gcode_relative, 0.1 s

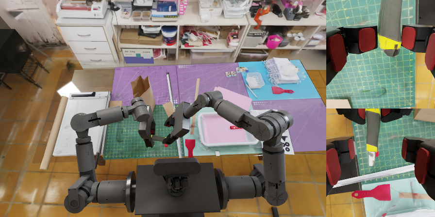R 367 25 212, 5 37 -93, 99 -14 0, 106. L 382 125 127, -1 -9 -100, -98 17 0, 14. Camera -90 37 1325, 50 1 -86, -3 -100 -2

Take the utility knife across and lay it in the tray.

T1 G91 G1 X-9.2 Y5.6 Z-18.3 A-0.2 B0.2 C0.1 S105.9
T2 G91 G1 X0.0 Y0.0 Z0.0 A0.0 B0.0 C0.0 S5.2
